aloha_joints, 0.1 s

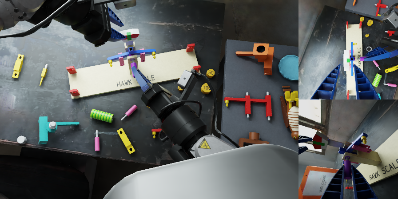R joints -2 -23 41 -101 74 20 68, 426 -28 113, 91 37 -17, -2 -38 -92, 15. L joints -99 37 -94 -52 -45 -61 -23, 497 -7 220, 0 -50 -87, -100 3 -1, 29. Camera 126 7 869, 28 -7 -96, -23 -97 0
[-1.736, 0.651, -1.641, -0.907, -0.780, -1.067, -0.393, 0.28, -0.030, -0.394, 0.722, -1.770, 1.297, 0.344, 1.190, 0.14]

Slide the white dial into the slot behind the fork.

[-1.730, 0.641, -1.644, -0.900, -0.784, -1.059, -0.392, 0.29, -0.030, -0.394, 0.722, -1.770, 1.297, 0.344, 1.190, 0.00]
